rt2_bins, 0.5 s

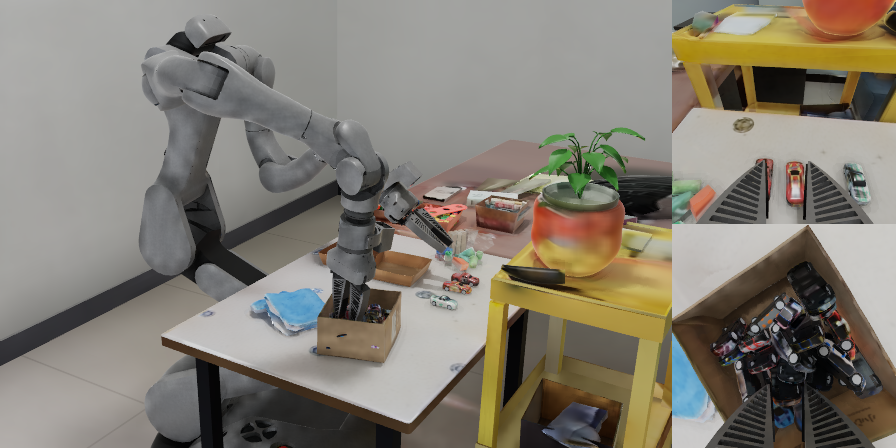R 478 -322 64, -13 9 -99, 89 -44 -15, 29. L 594 53 110, 80 -11 -60, -13 -99 0, 37. Camera 965 -1730 818, -32 88 -34, 94 34 0

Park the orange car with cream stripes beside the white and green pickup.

0 129 128 129 128 127 128 213 128 128 128 128 128 128 175
